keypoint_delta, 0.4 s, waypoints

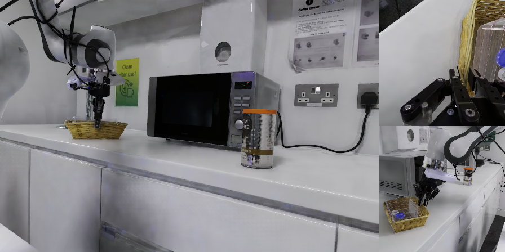R -345 55 907, -14 95 27, -35 -31 88, 20. Camera 116, 0 5 100, 100 -5 0

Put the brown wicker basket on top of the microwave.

R495501506506501500502497508
